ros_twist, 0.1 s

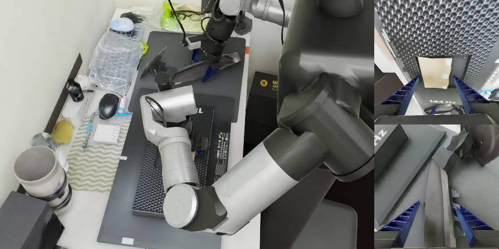R 355 -300 20, 33 39 -86, 69 -72 -6, 87. L 296 64 62, -5 -16 -99, 99 12 -6, 92. Camera 101 636 993, 18 -58 -80, -95 -30 0

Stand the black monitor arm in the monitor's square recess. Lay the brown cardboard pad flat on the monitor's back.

right_twist: {linear: {x: -0.004, y: 0.001, z: -0.011}, angular: {x: 0.00, y: 0.00, z: 0.00}}
right_gripper: {position: 0.086}
left_twist: {linear: {x: 0.000, y: -0.001, z: -0.008}, angular: {x: 0.00, y: 0.00, z: 0.00}}
left_gripper: {position: 0.092}
